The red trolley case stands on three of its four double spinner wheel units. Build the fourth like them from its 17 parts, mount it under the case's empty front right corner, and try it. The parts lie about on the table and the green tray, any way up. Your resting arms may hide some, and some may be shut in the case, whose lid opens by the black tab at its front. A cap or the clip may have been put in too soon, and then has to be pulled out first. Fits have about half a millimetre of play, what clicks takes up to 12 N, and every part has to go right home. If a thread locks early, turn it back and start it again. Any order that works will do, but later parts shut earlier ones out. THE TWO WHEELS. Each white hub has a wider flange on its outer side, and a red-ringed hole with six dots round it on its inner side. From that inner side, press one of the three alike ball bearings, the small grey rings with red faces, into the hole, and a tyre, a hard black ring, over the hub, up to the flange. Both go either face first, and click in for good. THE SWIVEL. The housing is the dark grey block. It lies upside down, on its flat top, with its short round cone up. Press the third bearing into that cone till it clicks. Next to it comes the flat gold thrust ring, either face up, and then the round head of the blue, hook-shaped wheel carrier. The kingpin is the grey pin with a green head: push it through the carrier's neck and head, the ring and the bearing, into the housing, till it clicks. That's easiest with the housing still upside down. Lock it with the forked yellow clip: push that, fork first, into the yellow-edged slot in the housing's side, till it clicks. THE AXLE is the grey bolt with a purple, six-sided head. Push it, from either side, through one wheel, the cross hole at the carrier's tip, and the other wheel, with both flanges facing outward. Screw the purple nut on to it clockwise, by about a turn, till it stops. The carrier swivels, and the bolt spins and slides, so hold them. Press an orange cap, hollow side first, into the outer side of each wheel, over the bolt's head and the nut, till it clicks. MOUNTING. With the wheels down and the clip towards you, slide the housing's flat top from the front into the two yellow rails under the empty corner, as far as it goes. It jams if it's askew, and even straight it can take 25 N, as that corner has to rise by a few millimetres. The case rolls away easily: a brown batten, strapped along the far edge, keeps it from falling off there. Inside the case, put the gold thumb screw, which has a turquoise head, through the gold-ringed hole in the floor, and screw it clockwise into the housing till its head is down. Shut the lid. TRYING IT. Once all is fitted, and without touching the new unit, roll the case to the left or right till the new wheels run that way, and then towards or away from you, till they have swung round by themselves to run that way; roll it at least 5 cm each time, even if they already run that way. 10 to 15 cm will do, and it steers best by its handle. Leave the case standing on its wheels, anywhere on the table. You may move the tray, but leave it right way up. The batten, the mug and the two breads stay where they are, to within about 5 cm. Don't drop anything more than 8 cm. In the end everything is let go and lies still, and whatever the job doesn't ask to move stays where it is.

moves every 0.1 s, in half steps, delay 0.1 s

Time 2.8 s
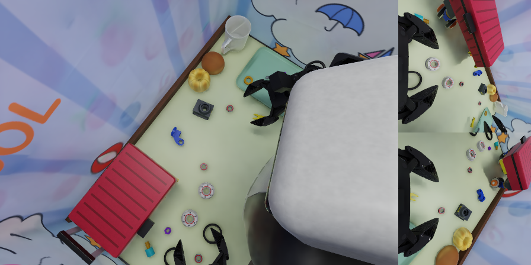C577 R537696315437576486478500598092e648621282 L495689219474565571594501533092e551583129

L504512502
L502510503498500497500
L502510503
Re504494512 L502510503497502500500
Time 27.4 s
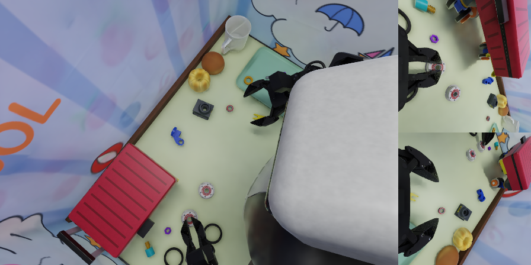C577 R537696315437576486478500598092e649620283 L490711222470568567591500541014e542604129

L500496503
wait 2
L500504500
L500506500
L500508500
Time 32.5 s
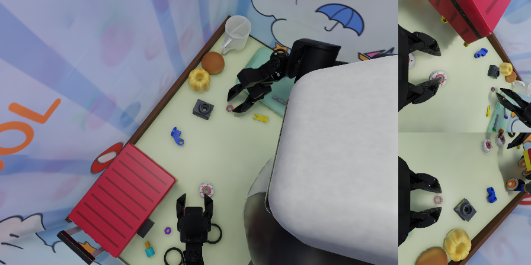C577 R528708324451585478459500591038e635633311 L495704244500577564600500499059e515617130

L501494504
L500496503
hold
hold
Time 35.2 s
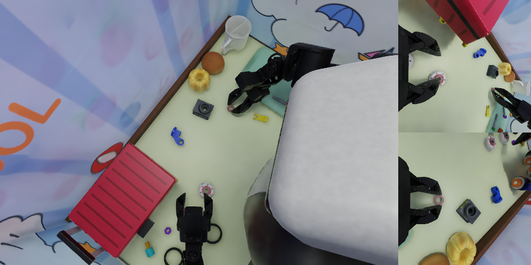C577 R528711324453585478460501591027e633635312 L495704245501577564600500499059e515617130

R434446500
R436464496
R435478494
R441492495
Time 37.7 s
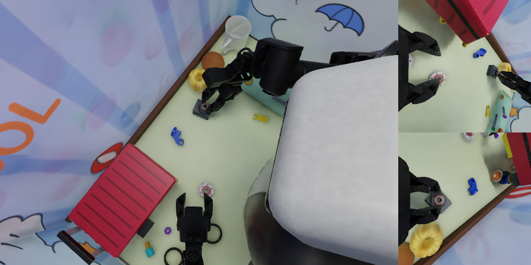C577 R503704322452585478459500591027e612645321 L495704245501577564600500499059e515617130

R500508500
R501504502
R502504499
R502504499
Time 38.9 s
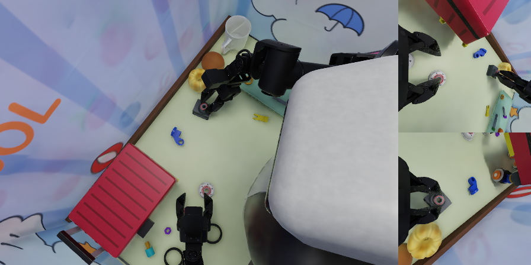C577 R502706322451584478459499591027e612645321 L495704245501577564600500499059e515617130

R504506499
R504506499
R504506499
R504506499
R504506499
R504506499
R504506499
R504506499
R504506499
R504506499
R504506499
R504490499
R504472499
R500474500
R496486501
R498502501
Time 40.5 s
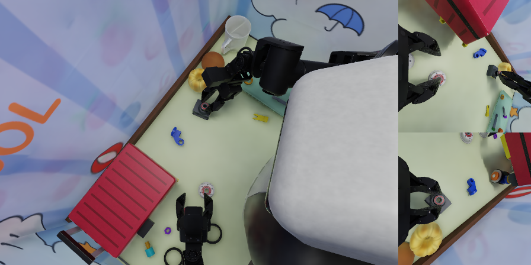C577 R503703322452585478459500591027e612645322 L495704245501577564600500499059e515617130

R500506503
R500506500
R502504499
R500504500
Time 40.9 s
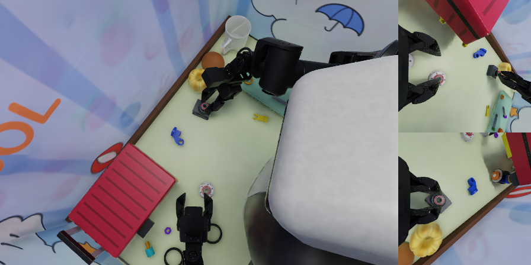C577 R502704322452585478459500591027e612645322 L495704245501577564600500499059e515617130

R500506500
R500504500
hold
hold
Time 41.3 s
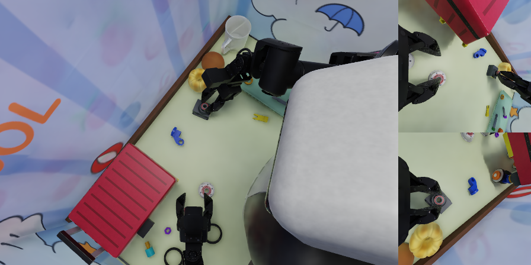C577 R503705322452585478459500591027e612645321 L495704245501577564600500499059e515617130

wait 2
R500500497
R500502497
hold
R500504500
R500504500
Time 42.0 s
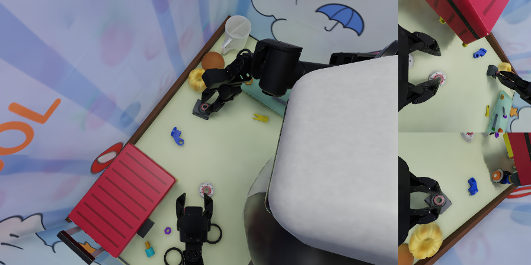C577 R502705322452585478459500591027e612645321 L495704245501577564600500499059e515617130

R503504500
R502504499
R500504500
R500504500
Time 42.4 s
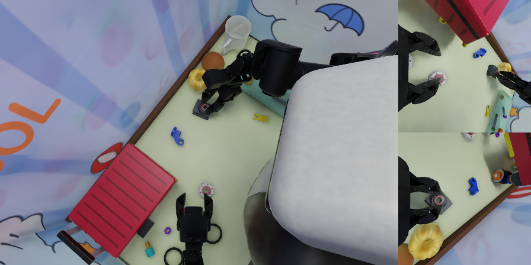C577 R503706322452585478459500591027e612645321 L495704245501577564600500499059e515617130

R500504500
R500504500
R502504499
hold
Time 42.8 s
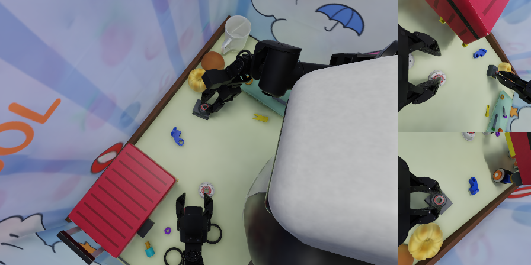C577 R503707322452585478459500591027e612645321 L495704245501577564600500499059e515617130

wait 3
R500504500
R500506500
R500504500
R500504500
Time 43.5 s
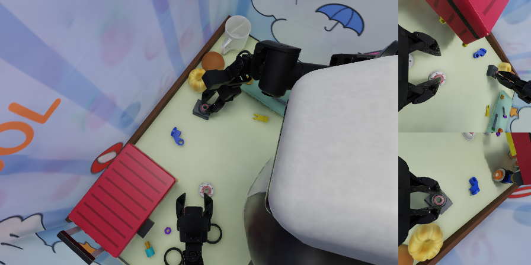C577 R503707322452585478459500591027e612645320 L495704245501577564600500499059e515617130

R500502500500500500514
R500502500500500500506
hold
hold
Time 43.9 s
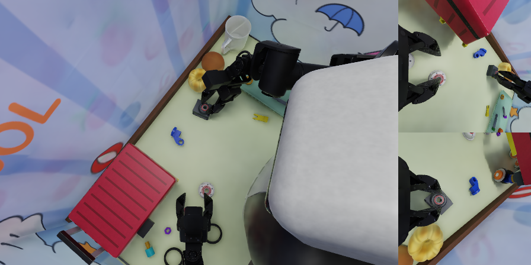C577 R503708322452585478459500591033e612645320 L495704245501577564600500499059e515617130

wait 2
R500490500
R502478499
R498478501500498500480
R497488502501498502480
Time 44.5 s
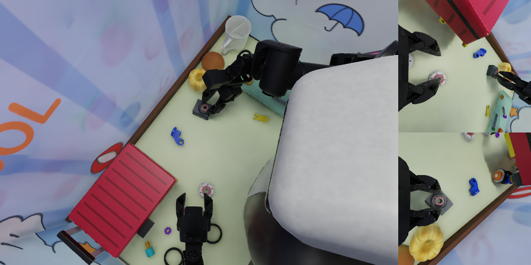C577 R503706321452585478459501591030e612645321 L495704245501577564600500499059e515617130

R498496504501500502484
R498498501501500502494
R498496501
R498496501
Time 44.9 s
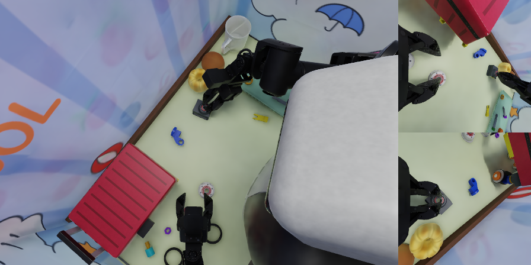C577 R503705322452585478459500591013e613645321 L495704245501577564600500499059e515617130

hold
hold
R500502500
R500506500
R500508500
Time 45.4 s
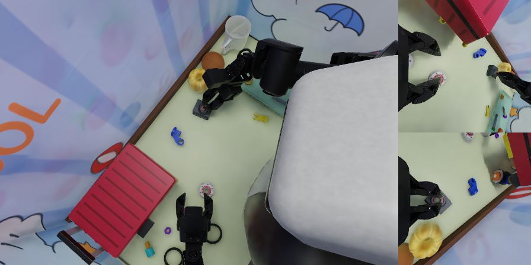C577 R503705322451585478458500591013e613645321 L495704245501577564600500499059e515617130

R500508500
R500508500
R502508499
R502508499
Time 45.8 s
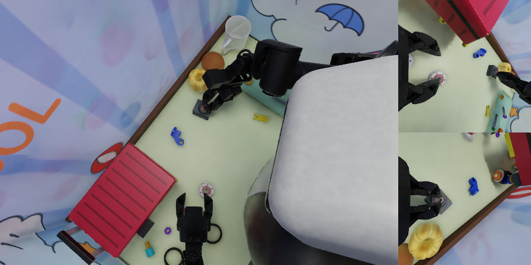C577 R503706322451585478458499591013e613645321 L495704245501577564600500499059e515617130

R504512499500500497500
R504510499
R503506498
R503506498
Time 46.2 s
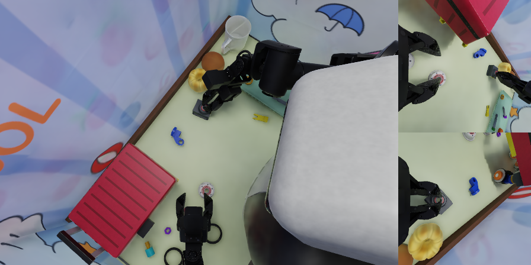C577 R503707322452585479458499591013e612645321 L495704245501577564600500499059e515617130

R504506499
R504506499
R504506499
R503506498
R503506498
R504504499
R504504499
R504506499
R504506499
R504506499
R502500499
R500496500
R509474506499504498500
R517452512500506500500
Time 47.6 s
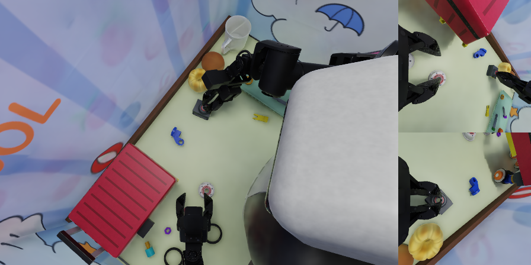C577 R504706322453586479460501591013e614645320 L495704245501577564600500499059e515617130

R532464528500512503538
R549494541501518502538
R559512541502520499530
R558508539500518500511
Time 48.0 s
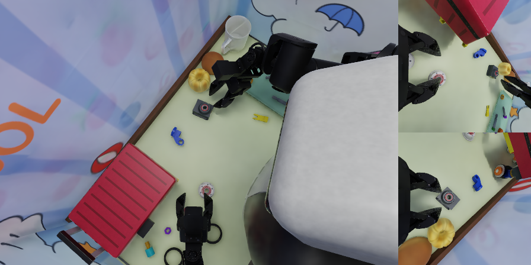C577 R511702328451585484468500595044e619643318 L495704245501577564600500499059e515617130

R559506541499520498500
R558508543499520498500
R557504542500520500500
R560504545502522499500
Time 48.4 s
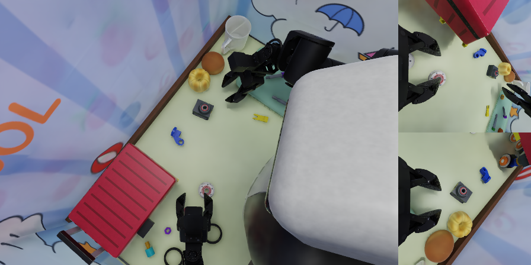C577 R522704336450586489480501598050e628640310 L495704245501577564600500499059e515617130

R557502542502520499500
R557500542500520500500
R557498542500520500500
R553498540502518499500
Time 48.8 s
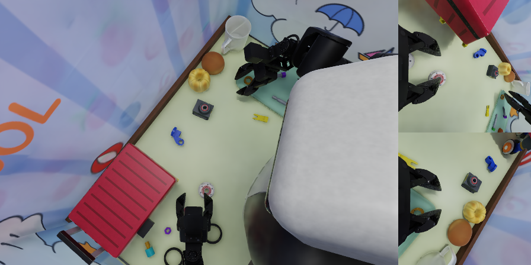C577 R534705344449586497494500600050e633638302 L495704245501577564600500499059e515617130

R535498526502512499500
R526506521500508500500
R522510519500508500500
R523512517500508500500
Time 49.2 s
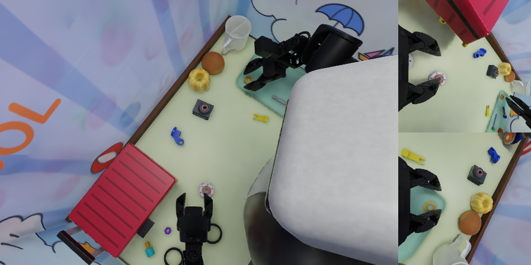C577 R542706350450587502503500600050e636636297 L495704245501577564600500499059e515617130

R515508513501506502500
R514508512
R510506510500504500500
R510504510
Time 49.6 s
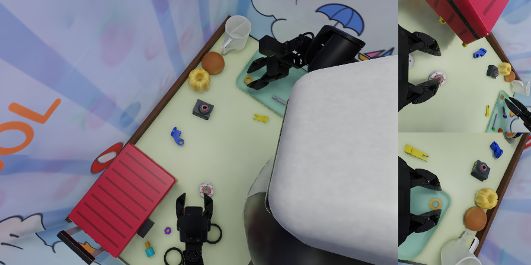C577 R545708352450587503506500600050e636636295 L495704245501577564600500499059e515617130

R507502510500504500500
R507504510
R508504507501504502500
R505502506
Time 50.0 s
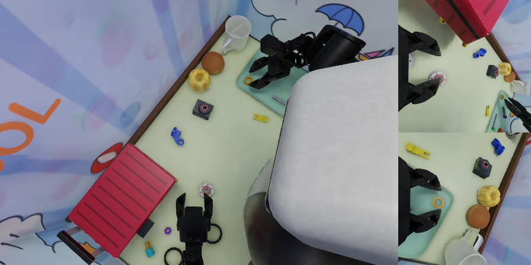C577 R547709353450587505509500600050e636636294 L495704245501577564600500499059e515617130

hold
R500498503
R498496501
R498496501
R498498501
hold
R498510504
R498520507
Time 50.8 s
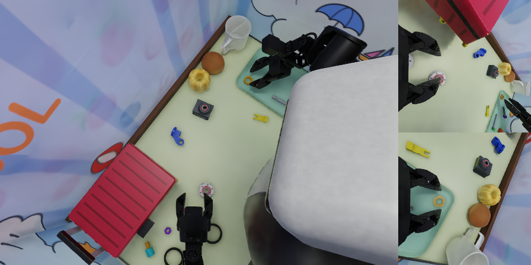C577 R547710354450587505509499600050e636636294 L495704245501577564600500499059e515617130

R496524505
R495520504
R496512501
R497510500
